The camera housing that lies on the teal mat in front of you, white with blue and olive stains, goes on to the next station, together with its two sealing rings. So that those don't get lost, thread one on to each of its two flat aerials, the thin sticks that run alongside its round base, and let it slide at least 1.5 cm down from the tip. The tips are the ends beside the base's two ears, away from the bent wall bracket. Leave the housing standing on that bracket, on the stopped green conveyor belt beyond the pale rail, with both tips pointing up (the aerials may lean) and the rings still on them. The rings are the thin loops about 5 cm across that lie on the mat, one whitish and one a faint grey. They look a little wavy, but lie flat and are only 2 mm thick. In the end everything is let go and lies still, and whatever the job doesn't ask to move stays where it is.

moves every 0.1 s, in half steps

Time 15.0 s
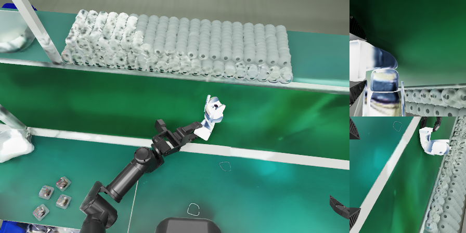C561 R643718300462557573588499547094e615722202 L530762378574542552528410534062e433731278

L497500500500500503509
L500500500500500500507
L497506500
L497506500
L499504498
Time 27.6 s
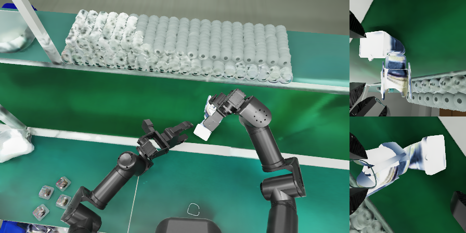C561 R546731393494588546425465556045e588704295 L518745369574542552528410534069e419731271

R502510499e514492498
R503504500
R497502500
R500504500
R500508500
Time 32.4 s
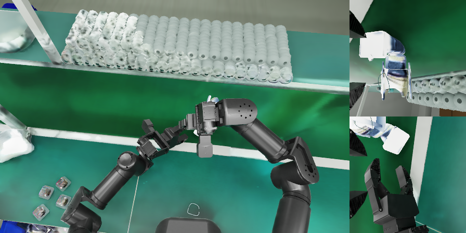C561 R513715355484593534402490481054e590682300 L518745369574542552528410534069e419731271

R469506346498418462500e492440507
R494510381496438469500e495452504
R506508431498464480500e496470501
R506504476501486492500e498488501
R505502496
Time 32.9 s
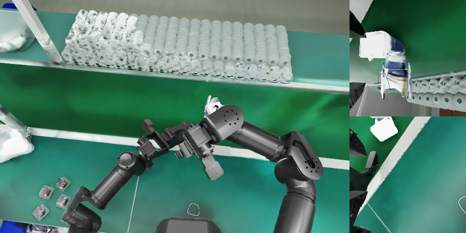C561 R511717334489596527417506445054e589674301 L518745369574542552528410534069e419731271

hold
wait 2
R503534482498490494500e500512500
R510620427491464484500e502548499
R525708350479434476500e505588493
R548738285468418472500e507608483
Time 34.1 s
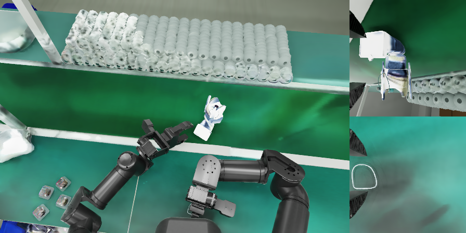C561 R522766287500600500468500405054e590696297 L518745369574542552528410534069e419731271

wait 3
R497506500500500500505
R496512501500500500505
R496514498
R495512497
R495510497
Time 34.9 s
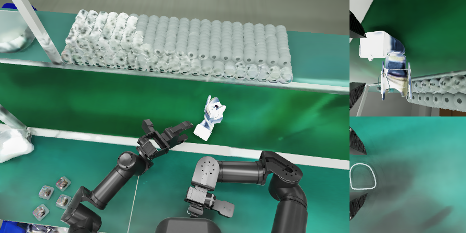C561 R522769287500600500468501405058e589698297 L518745369574542552528410534069e419731271

R496510498e495492504
R497510497e497488505
R497506500
R496506498
R496506498
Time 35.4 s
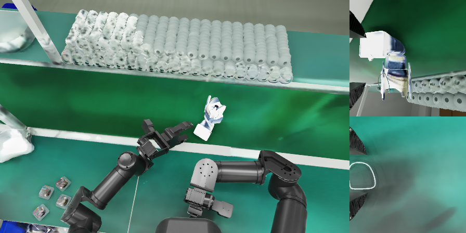C561 R521771287500600500468501405058e589697297 L518745369574542552528410534069e419731271

R497508497498498501500
R497508497
R497506497e497488505
R497506497e495484507
R498504501
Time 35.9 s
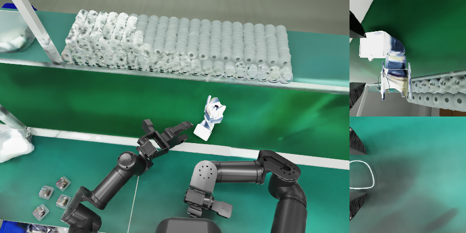C561 R521773287500600500469500405058e588697298 L518745369574542552528410534069e419731271

R496506498
R496508498
R497508497
R497504497
Re495490504
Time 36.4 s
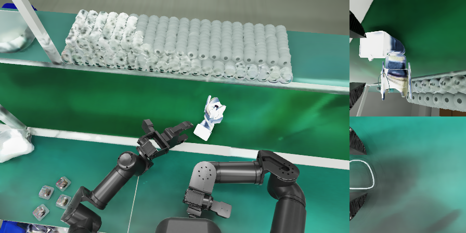C561 R520774287500600500469500405058e588697298 L518745369574542552528410534069e419731271

Re498490504
hold
hold
hold
R499500498500500500477
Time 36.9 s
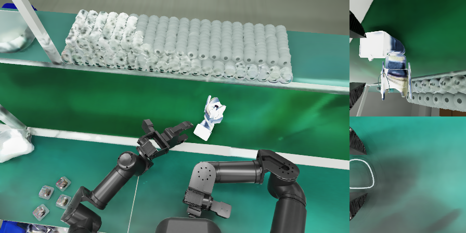C561 R520774287500600500469500405056e588696298 L518745369574542552528410534069e419731271

R500500500500500500477
R502500499500500500482
R503500497499500498491
R502500499499500498491
R503500500500500500491
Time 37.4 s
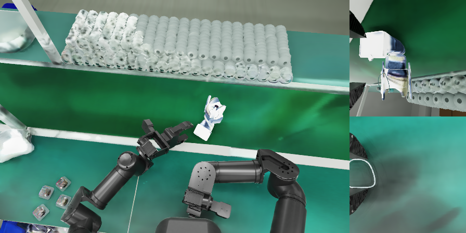C561 R520773287500600500469500405045e587695299 L518745369574542552528410534069e419731271

R501488502
R501476502
R501472504
R501472504
R503470503
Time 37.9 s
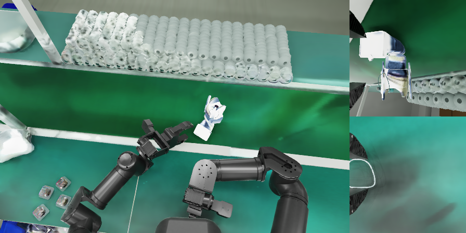C561 R520767286500600499470499405045e588692299 L518745369574542552528410534069e419731271

R503482503e500474506
R501496504e498484504
hold
hold
hold
R500498503500504500490e501496502
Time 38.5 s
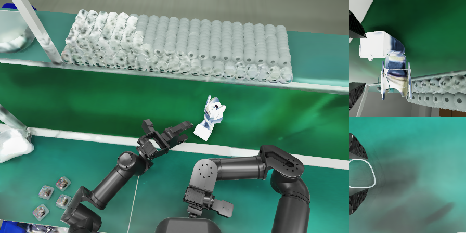C561 R520766287500600500469500405045e589688300 L518745369574542552528410534069e419731271

R501494507497516500490e509492498
R505488514492530499490e520490496
R507482526490546498490e532486491
R507474539489562499490e541480486
R514468552486572499490e548476482
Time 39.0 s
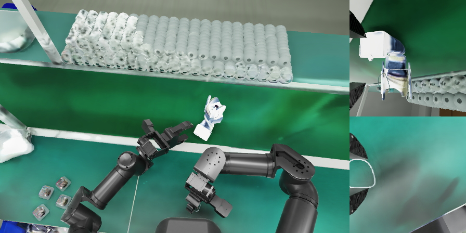C561 R520761292498599490435491424045e595685297 L518745369574542552528410534069e419731271

R521462567483582496490e552474478
R527458580480590496490e556474472
R538452589480596496490e559472467
R553448594476602494490e561472460
R566444594472602495490e558472457
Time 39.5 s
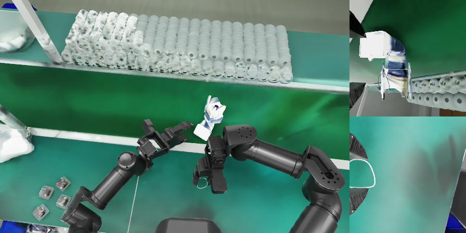C561 R529748312486596475401486503045e609678289 L518745369574542552528410534069e419731271

R579442590469600498490e557474453
R587440581467598499490e554478450
R592440568464592502490e550480448
R590440554463584506490e544482450
R588444543464576510490e540486452
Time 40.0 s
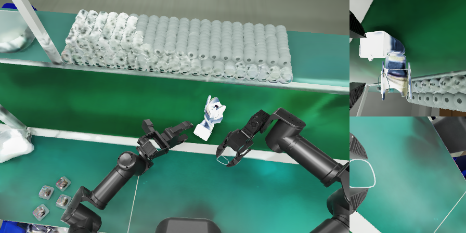C561 R550733329458584467437499578045e622673277 L518745369574542552528410534069e419731271

R579448529465566512490e534490454
R568452520470556511490e528492459
R554458514475544511490e522494467
R541468507482530510490e516496476
R525482504490516506490e508498485
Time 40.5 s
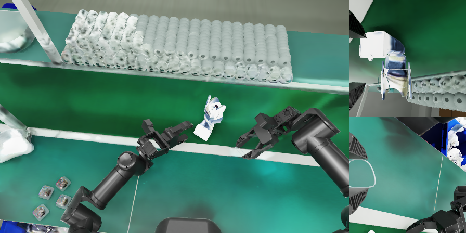C561 R564722333437572471472515595045e628672269 L518745369574542552528410534069e419731271

R511492501494506502490e503498495
hold
hold
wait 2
R498500513502504499490e497500505
R488504550508512493490e486498523
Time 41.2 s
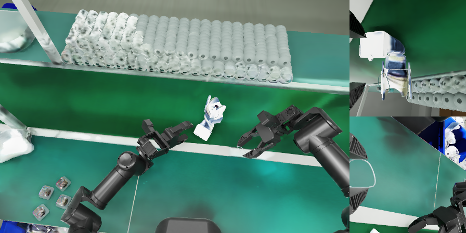C561 R565722336436572473477516596045e627671270 L518745369574542552528410534069e419731271

R474508600515522487490e468498549
R461510641520532483490e449500569
R452506673525540483490e432502581
R446498691530546482490e415506588
R445494695531550484490e401512587
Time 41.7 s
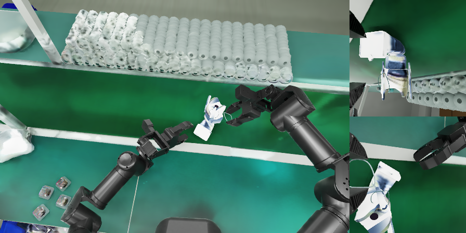C561 R554723378447584512513494599045e611672288 L518745369574542552528410534069e419731271

R441492682528554486490e388516582
R448498660525556489490e381520570
R455508627521554490490e382522556
R466522591514552488490e385522542
R471530558506546489490e393522530
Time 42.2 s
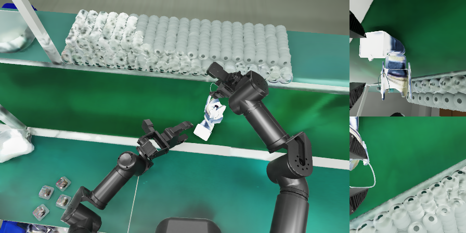C561 R544724413474583549555471578045e582676303 L518745369574542552528410534069e419731271

R477534528503536492490e411520517
R488534511500528494490e438516509
R494526502499516496490e460508503
R496512501499506498490e483504502
R503504500
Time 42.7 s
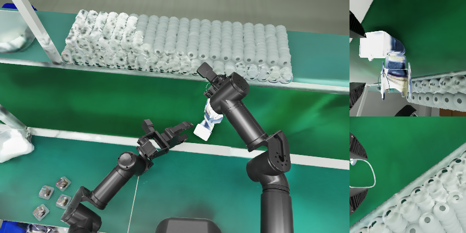C561 R541729416486584553566468568045e569679305 L518745369574542552528410534069e419731271

hold
hold
hold
hold
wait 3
R499506498
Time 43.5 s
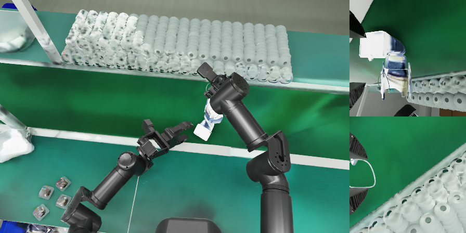C561 R541730415486584553567468568045e569679305 L518745369574542552528410534069e419731271

R499510498
R500510497
R502508499
R499508498
R497508500
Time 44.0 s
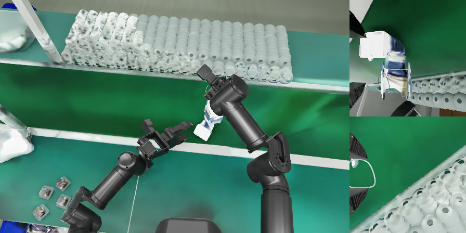C561 R541732415486584553566468568045e570680305 L518745369574542552528410534069e419731271

R499508498
R499506498
R499506498
R499506498
R499508498
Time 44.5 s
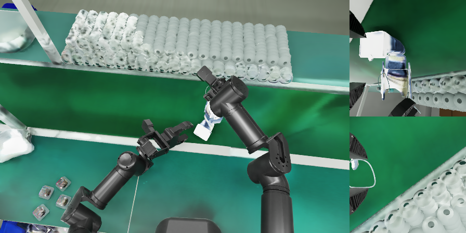C561 R541734414486584553566468568045e571682305 L518745369574542552528410534069e419731271

R499508498
R499508498
R500508500
R499506498
hold
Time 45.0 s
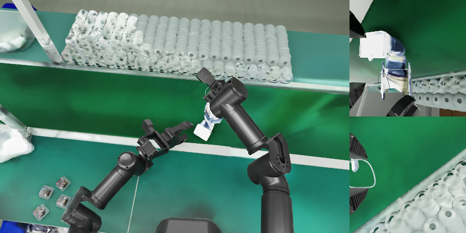C561 R541736414486584553566468568045e571683305 L518745369574542552528410534069e419731271

hold
hold
hold
R501500502500500500514
R501500502500500500510
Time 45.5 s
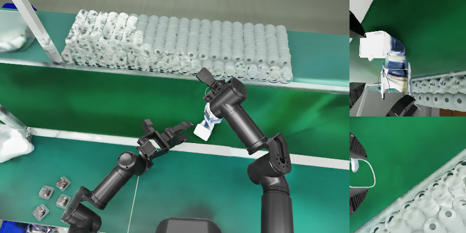C561 R541736414486584553567468568049e571683305 L518745369574542552528410534069e419731271

R498500501500500500508
hold
hold
hold
hold
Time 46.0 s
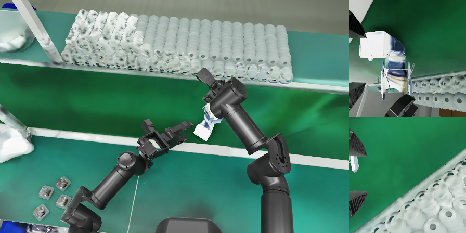C561 R541736414486584553567468568054e571682305 L518745369574542552528410534069e419731271

R500486500
R501474502
R501468504
R503470503
R501472502
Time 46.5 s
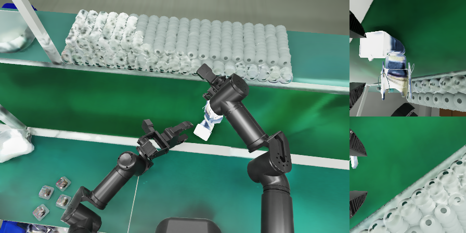C561 R540730414486584553566469568054e570679305 L518745369574542552528410534069e419731271

R503472503
R503472503
R504470502
R504470502
R503472503
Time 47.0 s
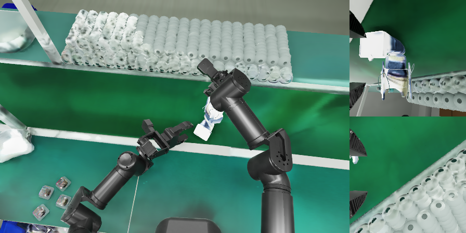C561 R541723415486584552566469568054e569675305 L518745369574542552528410534069e419731271

R503482503
R503494500
hold
hold
hold
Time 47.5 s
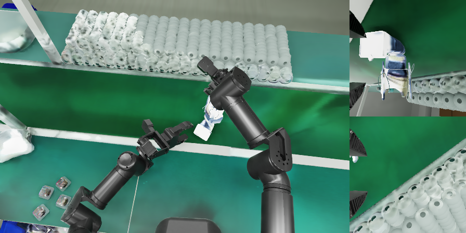C561 R540721415486584553566468568054e568674306 L518745369574542552528410534069e419731271

hold
hold
hold
hold
hold
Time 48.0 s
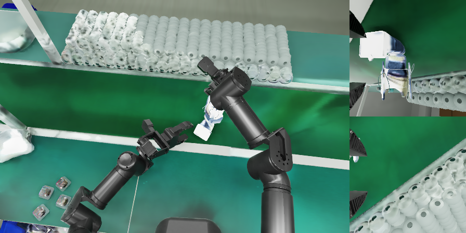C561 R541721415486584553566468568054e569674306 L518745369574542552528410534069e419731271

hold
hold
hold
hold
hold
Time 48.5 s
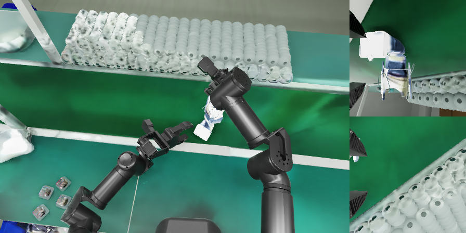C561 R541721415486584553567468568054e569674306 L518745369574542552528410534069e419731271

done
